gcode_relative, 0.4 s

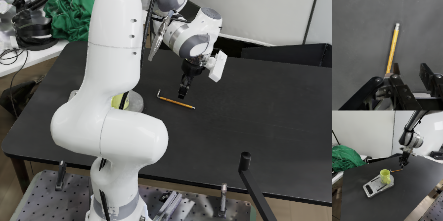R 541 -85 80, 2 23 -97, -100 10 0, 34. Camera -598 -236 1045, 72 13 -68, 18 -98 0

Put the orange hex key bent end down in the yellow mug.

G91 G1 X2.1 Y-6.6 Z-13.1 A0.4 B0.0 C-2.5 S33.8
